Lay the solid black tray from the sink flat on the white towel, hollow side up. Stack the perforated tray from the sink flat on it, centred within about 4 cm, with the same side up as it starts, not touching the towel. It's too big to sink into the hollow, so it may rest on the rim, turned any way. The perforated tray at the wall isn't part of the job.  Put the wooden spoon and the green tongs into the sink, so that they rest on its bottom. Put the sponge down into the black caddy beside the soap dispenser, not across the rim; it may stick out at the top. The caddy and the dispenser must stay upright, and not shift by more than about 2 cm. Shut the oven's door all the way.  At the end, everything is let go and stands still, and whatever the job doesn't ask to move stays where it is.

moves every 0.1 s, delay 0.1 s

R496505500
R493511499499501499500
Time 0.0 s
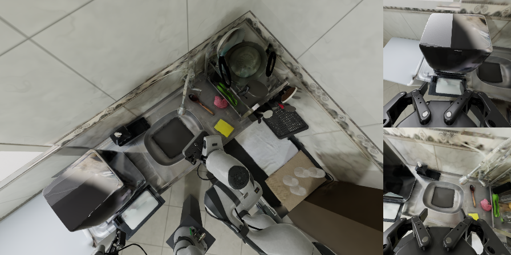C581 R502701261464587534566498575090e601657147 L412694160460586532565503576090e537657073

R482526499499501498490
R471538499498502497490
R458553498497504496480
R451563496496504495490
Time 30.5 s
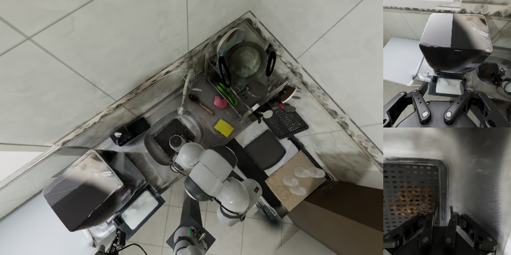C581 R482821259506600493565491425038e517653232 L412695160460586532565503576090e537657073

R500506502
R500506502
R499504501
R499503501
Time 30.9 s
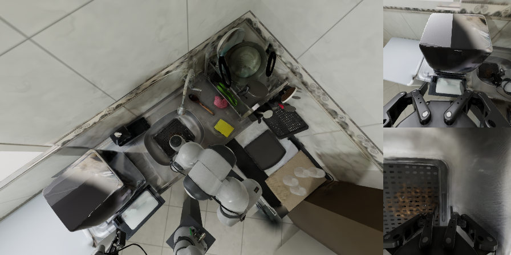C581 R482822259507600493565491425038e516653233 L412695160460586532565503576090e537657073

hold
hold
hold
hold
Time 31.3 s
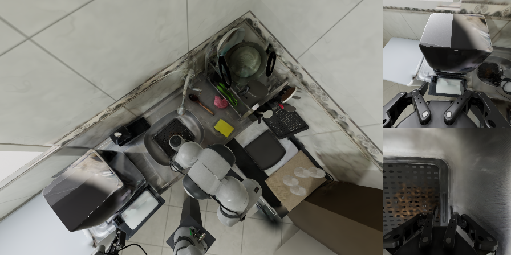C581 R482823259507600493565491425038e516654233 L412695160460586532565503576090e537657073

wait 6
R501499499500501501462
R501499499500501501462
R501499499500501501462
R501499499500500500478
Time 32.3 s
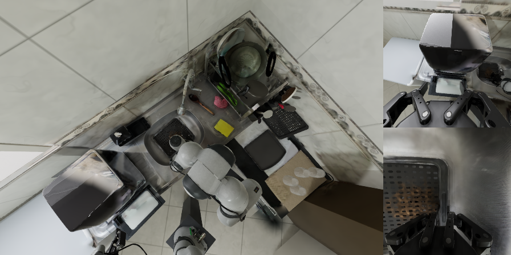C581 R482822259506600493565491425022e516654233 L412695160460586532565503576090e537657073

R501499499500500500478
R501499499500500500478
R501499499
R501499499
R501499499
R501499499
R501492499
R501486499
R502472498
R502459498
R502439497
R503424496
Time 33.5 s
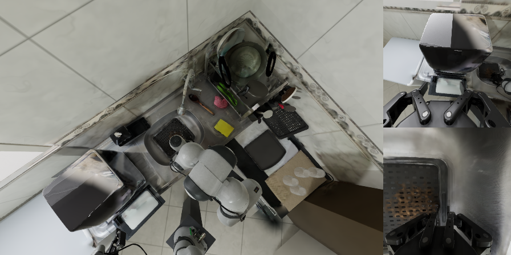C581 R482819259506600493565491425023e518651231 L412695160460586532565503576090e537657073

R503419495
R504420493
R504436493
R504452493
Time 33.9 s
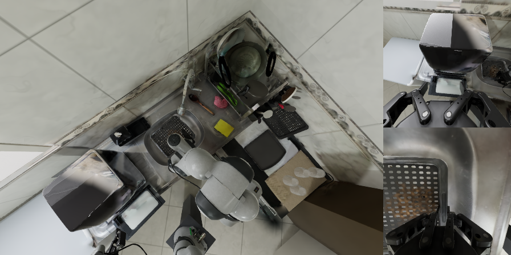C581 R482801260507600494564491424023e528640221 L412695160460586532565503576090e537657073

R503470494
R501483496
R500490497
R498491499
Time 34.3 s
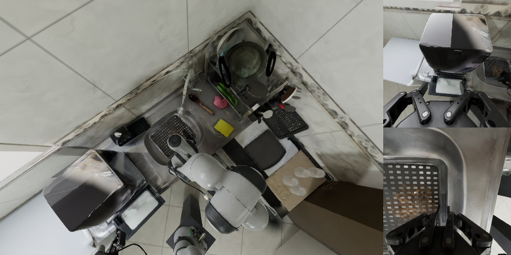C581 R484793258507600494564491424023e534635214 L412695160460586532565503576090e537657073

R497491500
R497490500
R497490501
R497491501
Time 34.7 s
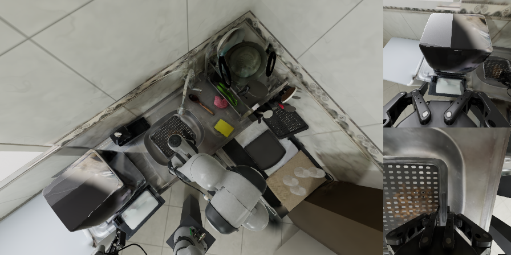C581 R484793258507600493565491424023e534635214 L412695160460586532565503576090e537657073

R498493502
R499496502
R500499502
R500502501
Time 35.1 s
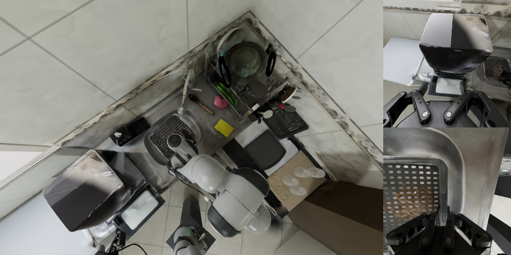C581 R483790258506600494565491425023e536634212 L412695160460586532565503576090e537657073

R500503501
R499503500
R499503500
R499503500
R499503500
R499503500
R499503500
R499503500
R503498502499500501490
R506494503498499503490
R515481506496496506490
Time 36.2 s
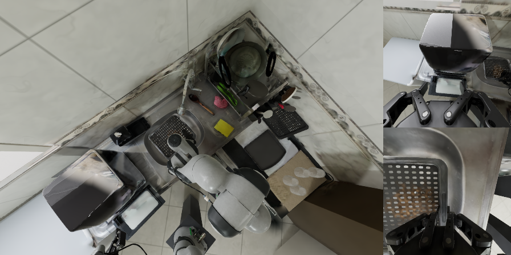C581 R483790258506600493565491425023e536634212 L412695160460586532565503576090e537657073

R523469509495494509490
R534459510494493510490
R541452509495493511490
R557455505497495510490
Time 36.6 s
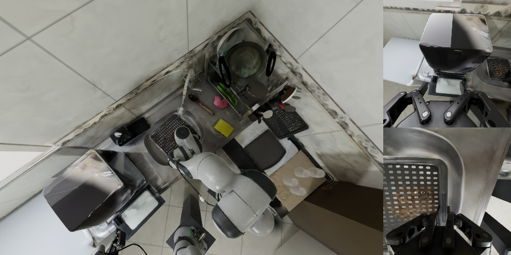C581 R488785261498599485570491429023e541633210 L412695160460586532565503576090e537657073

R570461501498496509490
R580471496500497507490
R584479493500498506490
R585486491502499505490
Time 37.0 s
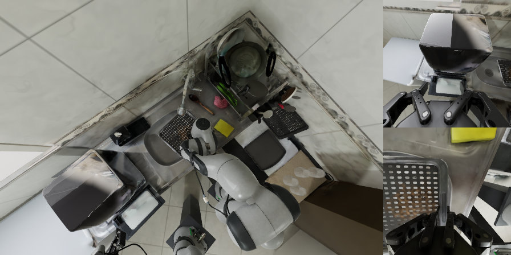C581 R508776265491598481574494433023e553629202 L412695160460586532565503576090e537657073

R585490491503499503490
R585493491503499501490
R584495490503499500490
R582497488503498500490
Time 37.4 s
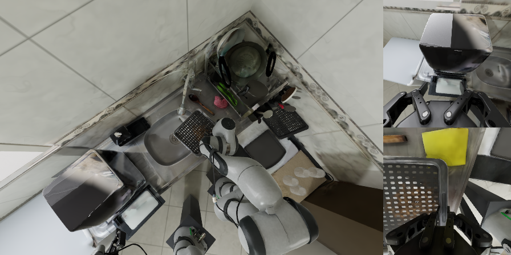C581 R533775265487597481574497433023e561628194 L412695160460586532565503576090e537657073

R581498487503497500490
R579499483503496500490
R578500480503495500490
R576502476503494500490
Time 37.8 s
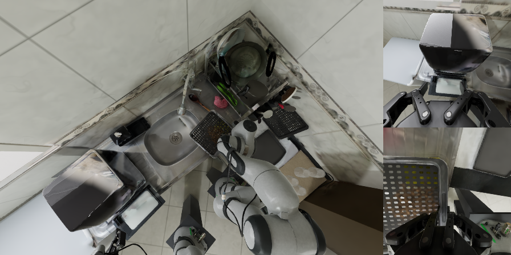C581 R559776263488598482575497434023e565629190 L412695160460586532565503576090e537657073

R574503473503493499490
R572504468503492499490
R570506465502490498490
R568509463502490498490
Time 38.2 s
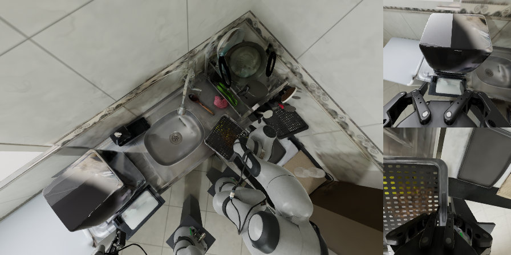C581 R584778256489598482579497439023e568629187 L412695160460586532565503576090e537657073

R567511462502489498490
R568515464503491497490
R571519466502493495490
R574522468502497494490
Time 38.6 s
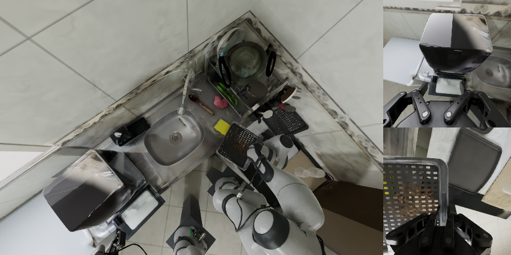C581 R604780245491598484584499446023e570629186 L412695160460586532565503576090e537657073

R577524471501499493490
R580526475500504491490
R581527478500508491490
R576529483500511491490
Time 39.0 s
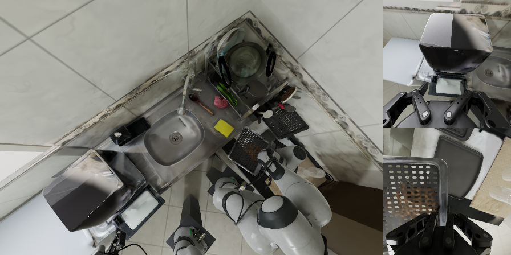C581 R625786238495599490582498443023e574630194 L412695160460586532565503576090e537657073

R574531484499512491490
R572537485498513490490
R570542487497515491490
R560548490497514493490
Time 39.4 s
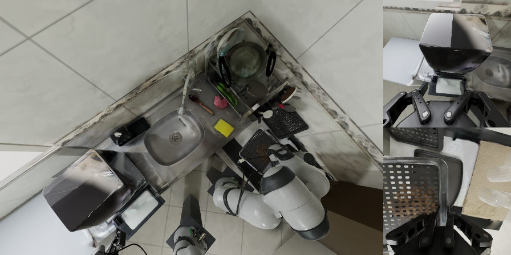C581 R645794234501600494572495431023e580635215 L412695160460586532565503576090e537657073

R552552493497514494490
R540550496497510496490
R531547498498508496490
R521542499498504497490
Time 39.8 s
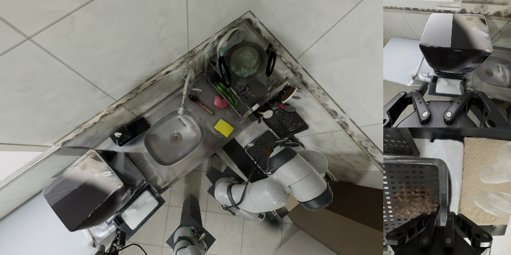C581 R658808233504600491562491422023e593647230 L412695160460586532565503576090e537657073

R515539499499502497490
R510529498
R508522497
R508513497
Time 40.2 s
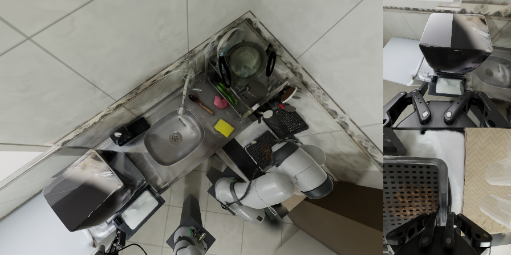C581 R660820233504599490559490420023e601656235 L412695160460586532565503576090e537657073

R508508497
R507504497
R507503497
R507502497
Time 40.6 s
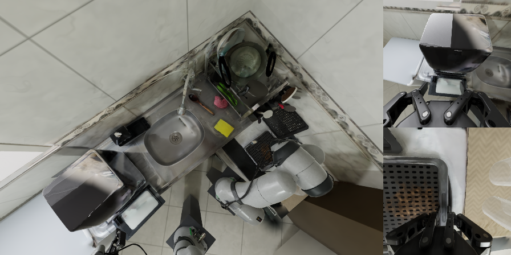C581 R660823233504599490559490420023e603659236 L412695160460586532565503576090e537657073

R507501496
R507501496
R507501496
R507501496
R507500496
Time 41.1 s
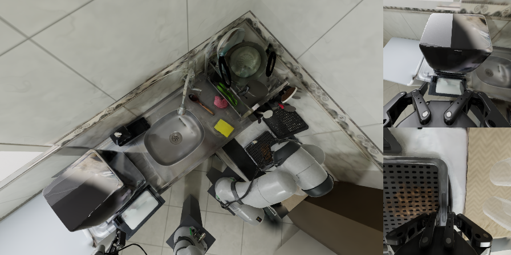C581 R661823233504599491559490420023e604659235 L412695160460586532565503576090e537657073

R506500496
R504500497
R502500498
hold
